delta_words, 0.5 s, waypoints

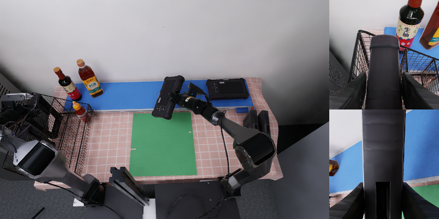R 29 775 533, -49 60 63, 76 65 -4, 37. L -597 708 445, -4 64 77, 100 1 4, 38. Camera 965, -2 86 51, 100 2 0

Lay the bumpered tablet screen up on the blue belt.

R right 24 down 4 away 44 tipaway 5 cw 24 tipleft 14 close 37 L right 0 close 38
